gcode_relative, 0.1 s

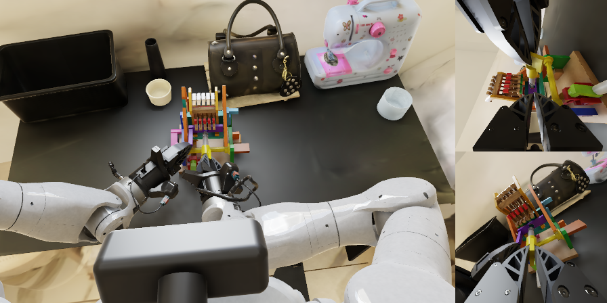R 412 -6 128, 94 13 -33, -7 -84 -55, 7. L 460 39 121, 69 -72 -8, -10 1 -99, 10. Camera 0 -27 856, 51 -4 -86, -7 -100 0

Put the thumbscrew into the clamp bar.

T1 G91 G1 X1.1 Y-0.7 Z-0.7 A0.0 B0.0 C0.0 S0.0
T2 G91 G1 X0.0 Y0.0 Z0.0 A0.0 B0.0 C0.0 S0.0
